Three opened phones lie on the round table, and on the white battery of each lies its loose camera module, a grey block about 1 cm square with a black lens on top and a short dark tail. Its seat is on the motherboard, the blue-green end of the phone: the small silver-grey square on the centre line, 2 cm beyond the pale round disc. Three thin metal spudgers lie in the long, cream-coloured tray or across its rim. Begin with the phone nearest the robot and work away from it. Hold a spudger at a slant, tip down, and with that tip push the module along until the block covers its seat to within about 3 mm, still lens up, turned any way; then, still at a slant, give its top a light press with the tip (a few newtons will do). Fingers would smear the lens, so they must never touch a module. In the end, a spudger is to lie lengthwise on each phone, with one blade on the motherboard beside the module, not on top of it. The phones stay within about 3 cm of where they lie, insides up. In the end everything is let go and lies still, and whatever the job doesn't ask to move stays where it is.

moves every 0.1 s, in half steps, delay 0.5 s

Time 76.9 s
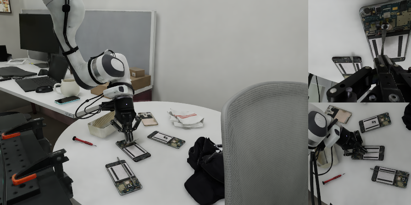C521 R481607426521581446592503540004e407462418

R492500507503506495496
R488500510503508495495
R492500507502506496495
R496500504
hold
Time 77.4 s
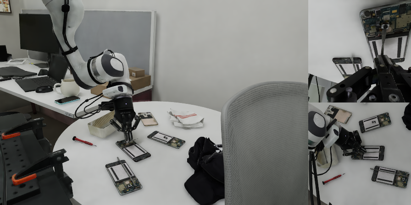C521 R481607426522581446592502540004e406462418

hold
hold
R500500500
R498500504
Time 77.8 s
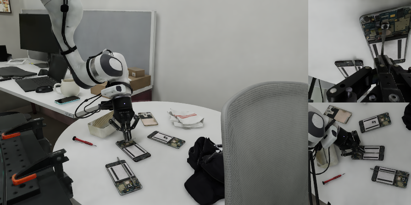C521 R480607428522582447593500537004e405462418

hold
hold
hold
hold
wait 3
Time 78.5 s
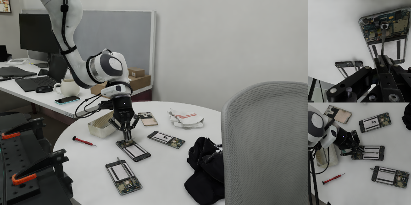C521 R480607428522582447593499537004e405462418

hold
hold
hold
hold
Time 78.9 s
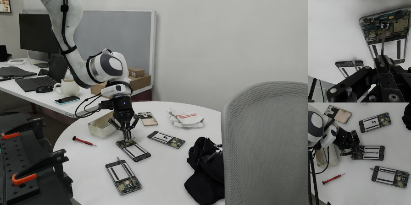C521 R480607428521582447593500537004e405462418

R503498495
R503494490
R502486492499500497496
R502478492
R501474498
R498474504500500496496
R498476504
R496480507
R498486508503500499496
R499488506
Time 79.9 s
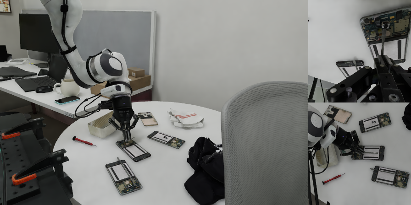C521 R479607428522581446593499536004e405462418

R500492504
R501494503
R502496501
hold
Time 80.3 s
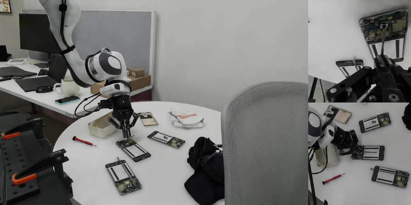C521 R479606430523581446593498536004e403462419

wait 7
R500500500
R500504500
R498504499
R497504501
R497504501
R497504501
R497504501
R497504501
R497504501
R498504499
R498504499
hold
hold
hold
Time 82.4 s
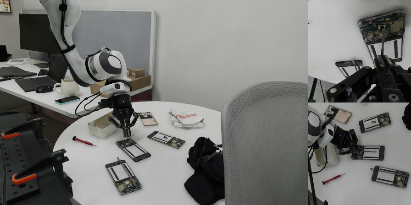C521 R479606430523582447593497536004e403462418

hold
R499506497
R496510498499498502496
R496510498
R501508498
R501506498
R501506498
R501506498
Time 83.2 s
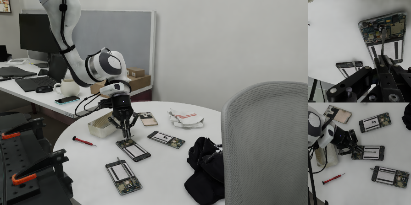C521 R479606430523582447593498536004e404462418

R501506498
R501506498
R501506498
R501506498
R501506498
R501506498
R499494497
R497480496
R497472496
R497462496
R501458498505496503496
R505454503509494504496
R511458505520488510496
R516464504530484515496
R516472504537482520496
R513476502539482526496
R509482504539482528496
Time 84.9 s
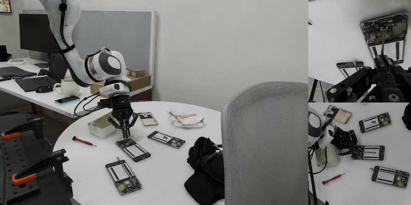C521 R479606430522583448593498537004e404461418

R509486509539480528496
R507490512539480528496
R506496514539480528496
R505500512534482526496
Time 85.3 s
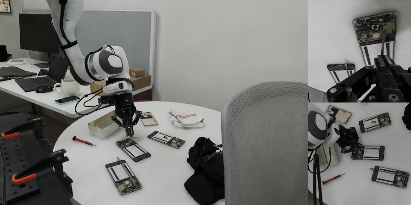C521 R482605432522590462589497545004e409455415

R505504509529482523496
R501506507521486517496
R496508507514490512496
R494504508508492506496
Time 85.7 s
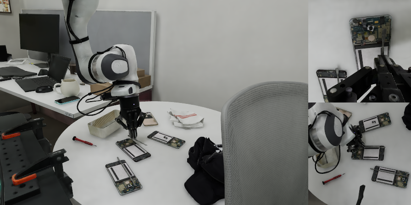C521 R485608433512598482585499553004e425450408

R492508507503494504496
R491512505
R495510502
R497512501
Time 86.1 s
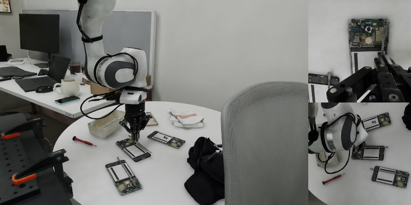C521 R486610434502600497580500559004e440449398

R500512500
R500512500
R502510501
R502508501
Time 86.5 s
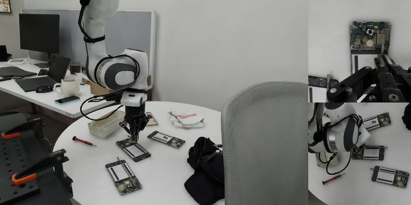C521 R485611434500600500579500561004e443450396

R503508504
R504506504
R504504504
R506502505
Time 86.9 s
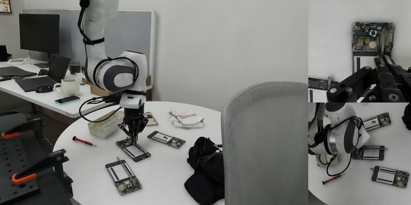C521 R484613434500600500579500561004e444451397

R506502505
R504502504
R503502504
hold
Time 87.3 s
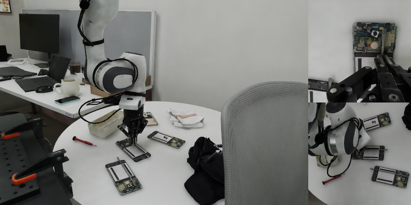C521 R484614433500600499579501561004e444451397

hold
hold
R497498496
R499498497
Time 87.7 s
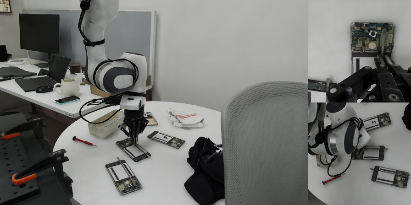C521 R485614434500600500579500562004e444452397

R500498496
R500498496
R502498496
R501496498
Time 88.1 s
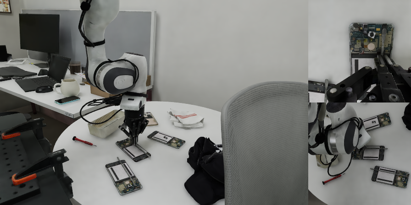C521 R485614435500600500579500562004e444452397

hold
hold
hold
hold
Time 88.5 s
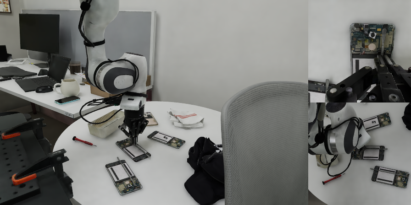C521 R485614434500600500579501562004e444452397

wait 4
R498498499500502500514
R499498497500502500511
R499498497500502500510
hold
hold
hold
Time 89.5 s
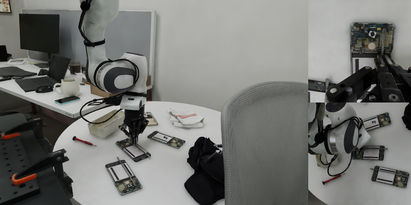C521 R485614434500600499579501562005e444452398

hold
hold
hold
hold
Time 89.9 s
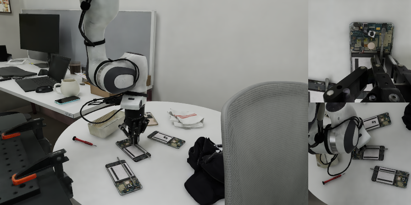C521 R485614434500600499579501562015e444452397

R498490499
R498480499
R498450499
R498424499
R496422498
R495428497
R493450496
R494468495
R496484496
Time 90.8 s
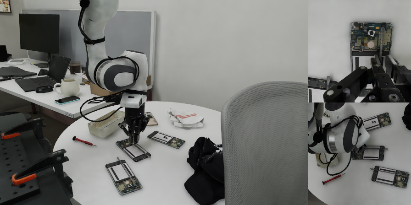C521 R485611434500600499579500561015e443450397

R497494496
hold
hold
hold
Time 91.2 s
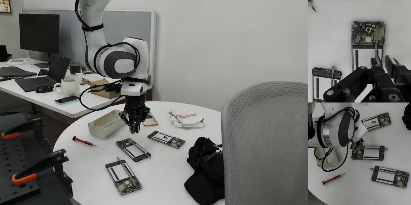C521 R485601435500600500579500561015e440442394

hold
hold
hold
hold
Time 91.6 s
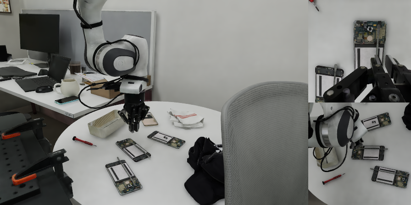C521 R485600434499600499579501561015e439440393

hold
R498500504502494501500e503500499
R489500513502482501500e503500499
R477500524501464503500e500502500
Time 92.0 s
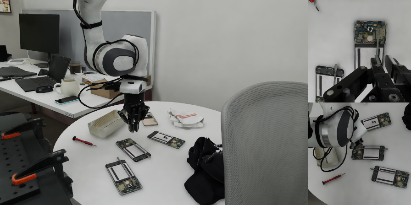C521 R485600434500600499579501561015e439440394

R463500540501442503500e500502500
R449500553502422505500e502502501
R438500563502404505500e502502501
R432498569502390505500e502504501
R430494575502378505500e502504501
R429492576503372504500e504506502
R429490576504366504500e504506502
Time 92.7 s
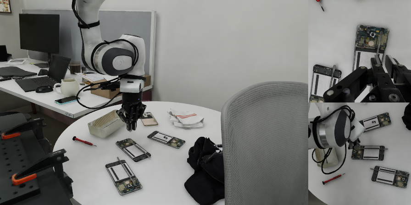C521 R481600437499600499568501573015e438440394

R430488575505366503500e506506501
R433488572504368502500e506508501
R440486566504374500500e509508500
R449486562504384500500e510508498
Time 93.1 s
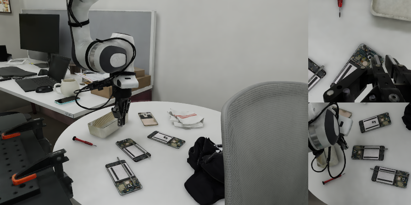C521 R469599446497600499522502597015e437440395

R459486556505394498500e513508497
R469488549505408498500e513508497
R478490540505426498500e513508497
R489494532503448499500e513510497
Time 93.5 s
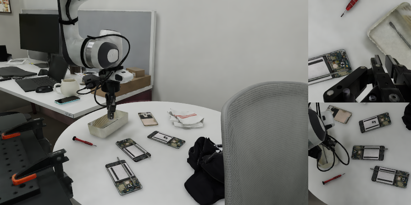C521 R457597457497600498458500591015e435440396

R497498523503468499500e515510496
R505500518502480501500
R508500515502488501500
R511502514502490501500
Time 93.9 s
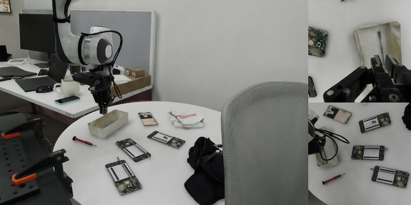C521 R448595463499600499420500560015e435439396

R510502516504492502500
R508502515504492502500
R506504514502494501500
R504506511
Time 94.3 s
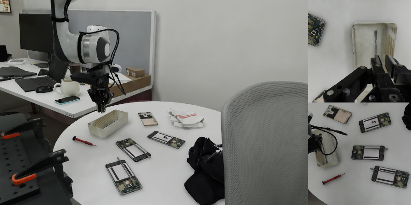C521 R446594465500600499412500548015e435439396

R501510507
R497508505
R496506503
hold
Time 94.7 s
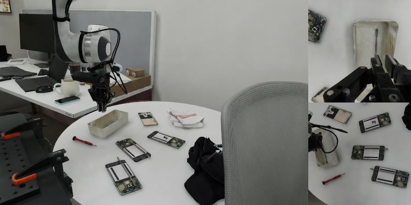C521 R447593466500600500411500545015e436439396

hold
hold
hold
hold
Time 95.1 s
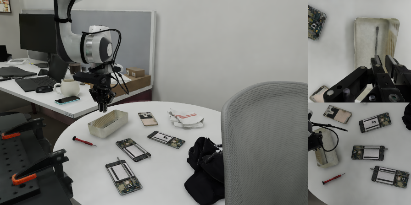C521 R448594467499600500410500544015e437441396

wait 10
R502512501
R502528505
R502556505
R503578508
R503588513
R504574515
R503568517
R505558518
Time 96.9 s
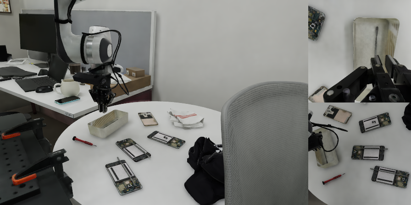C521 R448595467499600499410500544015e437442396

R505550516
R504546515
R504544515
R503536513
